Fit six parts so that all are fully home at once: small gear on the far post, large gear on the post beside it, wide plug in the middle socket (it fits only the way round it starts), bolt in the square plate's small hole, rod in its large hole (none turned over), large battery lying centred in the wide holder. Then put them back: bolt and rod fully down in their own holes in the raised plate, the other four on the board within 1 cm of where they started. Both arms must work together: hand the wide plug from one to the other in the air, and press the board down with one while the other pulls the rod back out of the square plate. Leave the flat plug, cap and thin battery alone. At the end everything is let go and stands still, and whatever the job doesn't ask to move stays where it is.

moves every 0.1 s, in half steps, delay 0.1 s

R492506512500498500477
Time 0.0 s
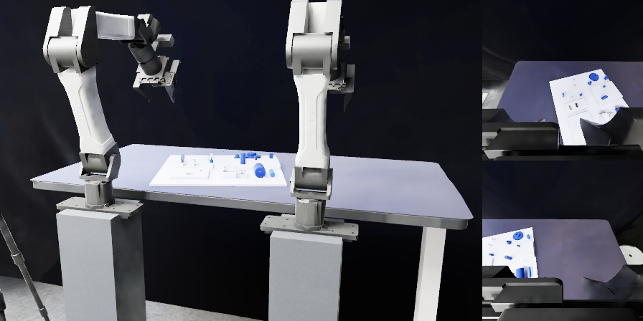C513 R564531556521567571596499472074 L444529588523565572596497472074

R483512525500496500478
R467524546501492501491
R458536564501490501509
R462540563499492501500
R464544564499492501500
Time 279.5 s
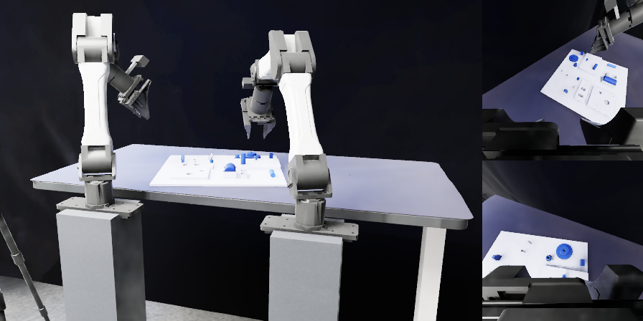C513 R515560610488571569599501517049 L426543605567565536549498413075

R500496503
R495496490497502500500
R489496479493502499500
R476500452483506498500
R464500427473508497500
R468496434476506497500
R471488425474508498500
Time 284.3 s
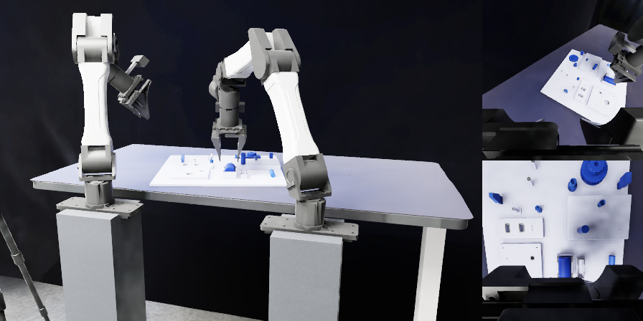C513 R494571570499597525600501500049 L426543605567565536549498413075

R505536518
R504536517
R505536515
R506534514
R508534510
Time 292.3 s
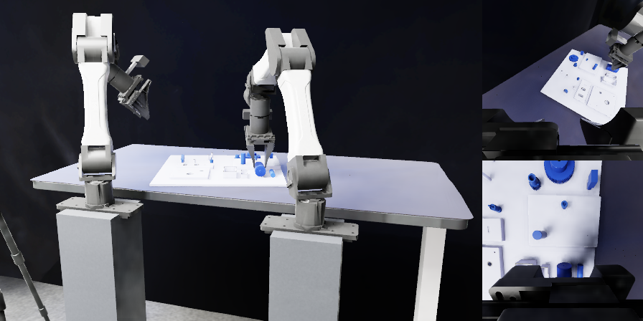C513 R517576573499597525600500504028 L426543605567565536549498413075

R497506497
R497506497
R500506497
R500506497
R500506497
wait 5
R500504500
R500504500
R500504500
R500504500499500499524
R500504500500500500524
R501504499500500500523
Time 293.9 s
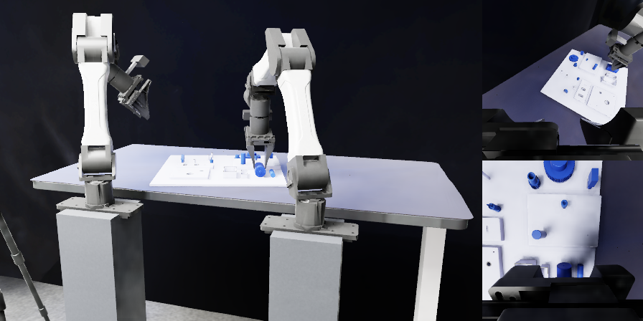C513 R517577572499597525600500504048 L426543605567565536549498413075

R501504499
hold
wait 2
R500486500
R500470500
R501434499500500500523
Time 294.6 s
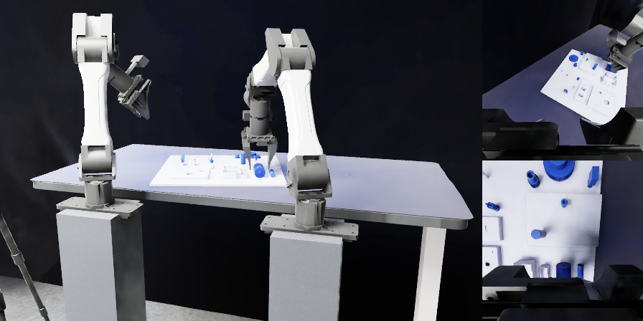C513 R517577572499597524600500504051 L426543605567565536549498413075

R503400500500502500523
R532378491514506499512
R561374474522512496500
R595384451529518494500
R619392451536522492500
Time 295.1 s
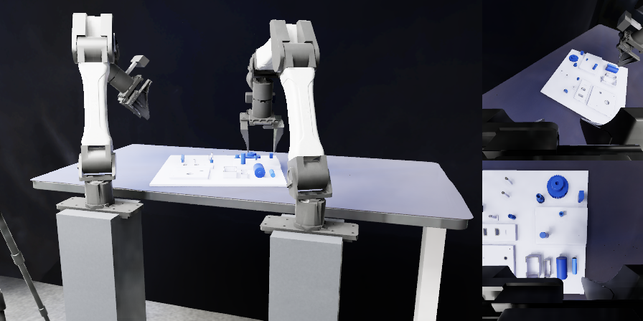C513 R522559570500595533600501499074 L426543605567565536549498413075

R625404457542522489500
R621410467545518489500
R615412474546516488500
R612410477547516486500
R604416480545514486500
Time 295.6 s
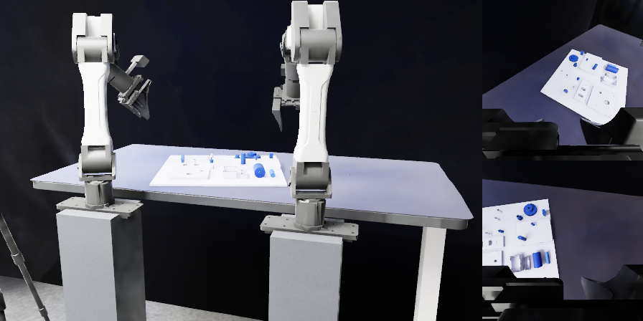C513 R546544560511583554598499482074 L426543605567565536549498413075

R594422480540512488500
R576434485533508490500
R560446487528504493500
R539460492521500495500
R525470493515498495500
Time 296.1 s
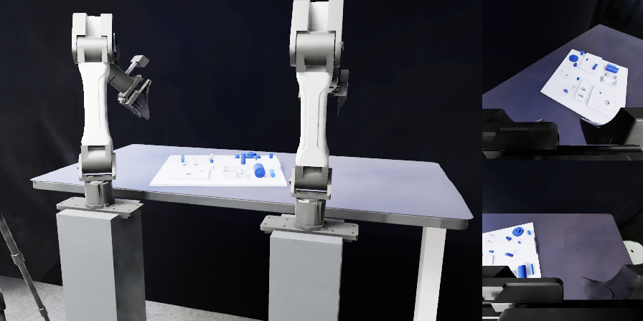C513 R562533556522570568596499471074 L426543605567565536549498413075

R511478497511496497500
R504482498508496497500
R501484499506496497500
R501486499506496497500
R501486496504496498500
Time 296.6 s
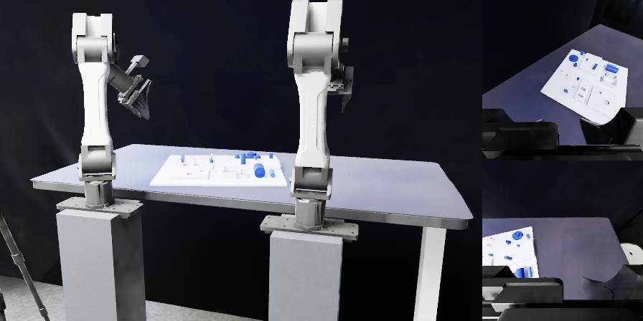C513 R563532556522568570596499471074 L426543605567565536549498413075

R501486496504496498500
R501488496
R501490499
R500496500
hold
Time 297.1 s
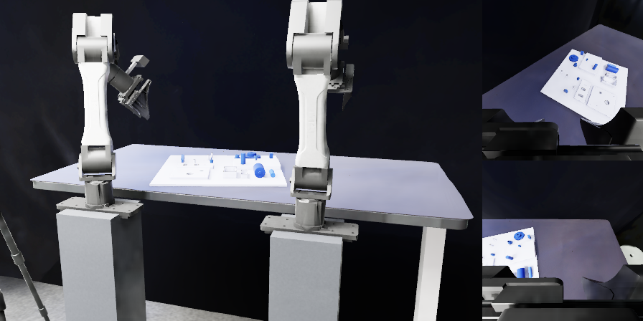C513 R563530556521567571596499473074 L426543605567565536549498413075

hold
hold
hold
hold
hold
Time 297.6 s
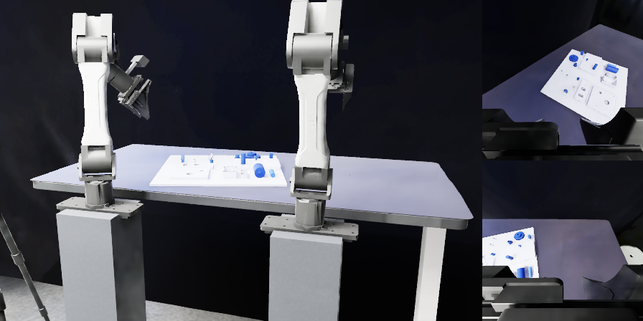C513 R563530556521567571596499473074 L426543605567565536549498413075

hold
hold
hold
hold
hold
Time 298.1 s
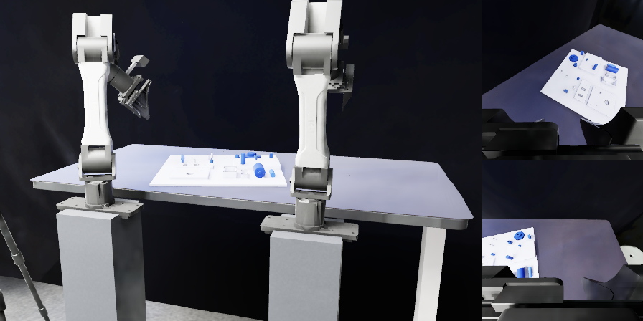C513 R563530556521567571596499473074 L426543605567565536549498413075

hold
hold
hold
hold
hold
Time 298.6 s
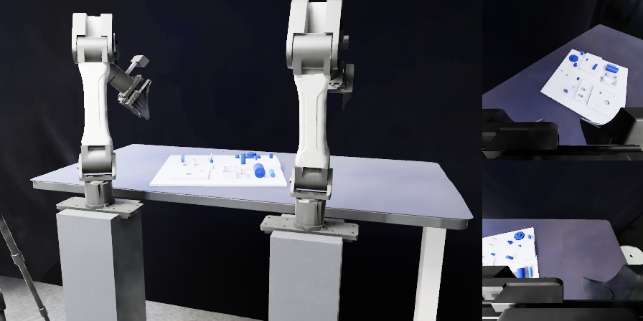C513 R563530556521567571596499473074 L426543605567565536549498413075

done
